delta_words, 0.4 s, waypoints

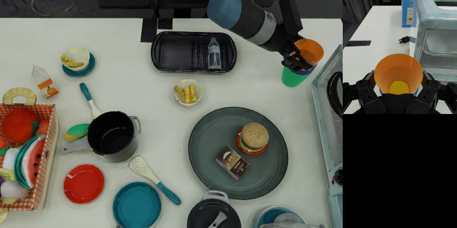R 345 617 506, 83 55 1, 1 0 -100, 73. Camera 743, 0 88 47, 100 0 0

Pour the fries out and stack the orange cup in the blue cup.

R left 2 down 8 near 1 tipaway 0 open 12
